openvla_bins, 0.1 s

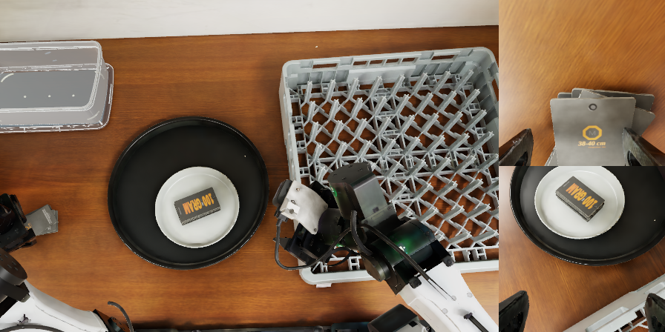R 70 96 722, -60 1 80, 43 -84 33, 78. L -488 141 898, 3 38 92, -57 -75 33, 60. Camera 900, -2 -37 -93

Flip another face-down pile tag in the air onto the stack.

128 128 128 128 128 128 214 128 128 128 128 128 127 164
